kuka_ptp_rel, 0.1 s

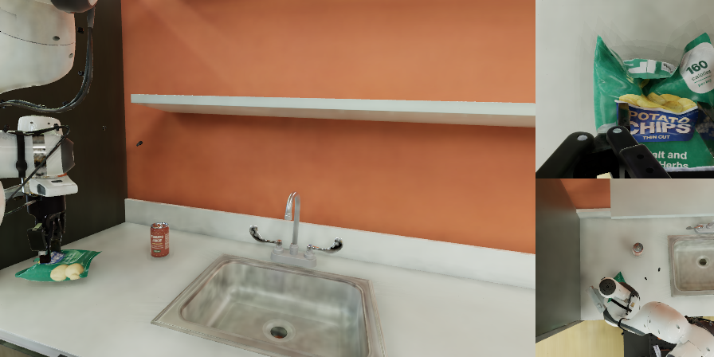R joints 6 20 34 -132 -21 148 112, 398 352 74, 0 2 -100, 85 53 1, 52. Camera -84 -352 411, 95 26 -16, 27 -96 5

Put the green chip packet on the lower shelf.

PTP_REL {A1 0.27, A2 -0.17, A3 -0.26, A4 -0.04, A5 0.05, A6 -0.01, A7 -0.03}
GRIP(51.3)
